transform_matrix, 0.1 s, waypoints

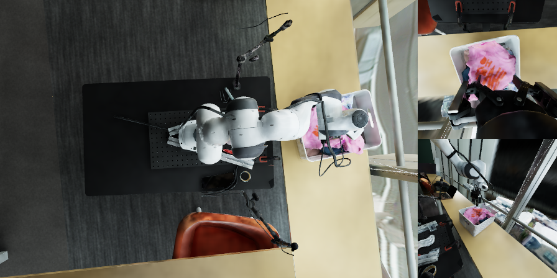R 557 57 264, -2 2 -100, -3 100 2, 88. Camera -11 -52 2008, 1 2 -100, 100 1 1
matrix: -0.999 -0.034 -0.015 0.557 -0.034 0.999 0.017 0.057 0.014 0.018 -1.000 0.264; gripper: 0.088

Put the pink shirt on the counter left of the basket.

matrix: -0.999 -0.036 -0.002 0.605 -0.036 0.999 0.000 0.061 0.002 0.000 -1.000 0.219
